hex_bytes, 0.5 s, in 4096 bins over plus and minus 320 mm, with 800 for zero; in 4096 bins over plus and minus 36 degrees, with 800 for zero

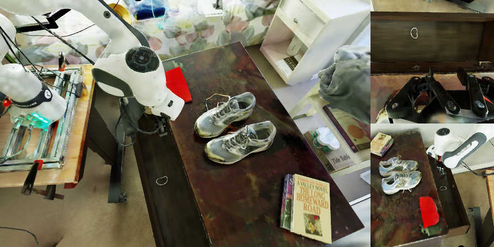R -94 661 333, 1 100 3, -32 -3 95, 51. Camera 731, -1 89 46, 100 1 0

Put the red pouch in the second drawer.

5F49A68627FF7FE84C6C8
